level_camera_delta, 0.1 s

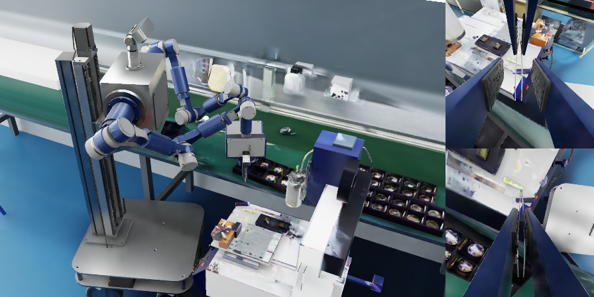R 89 1124 1458, 1 99 -13, -100 0 -2, 6. L 90 1107 1519, 1 64 -77, -100 0 -2, 32. Camera 1296, 0 56 83, 100 0 0

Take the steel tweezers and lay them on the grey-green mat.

R500500500500500500494 L500504498500500500499
